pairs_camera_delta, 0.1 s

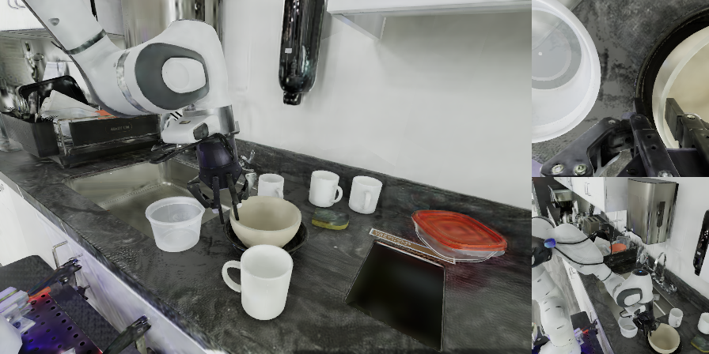R -76 78 539, 12 93 34, 97 -19 18, 23. Camera 499, 7 -93 -37

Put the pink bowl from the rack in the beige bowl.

position x=+1 y=-13 z=-4 rotation rx=+0.5 ry=+0.0 rz=+0.1 grip=+5
